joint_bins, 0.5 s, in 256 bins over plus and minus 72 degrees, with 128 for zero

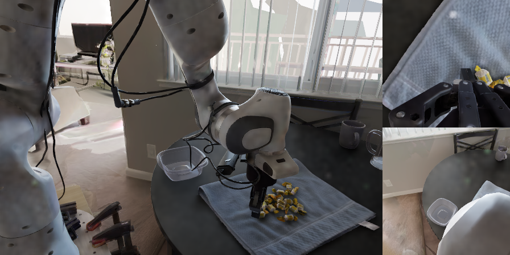R joints -36 23 16 -132 -13 154 50, 499 -163 41, 0 0 -100, 85 52 0, 2. Camera 48 -503 531, 52 75 -41, 83 -56 2

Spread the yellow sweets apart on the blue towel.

148 143 125 168 120 91 147 86
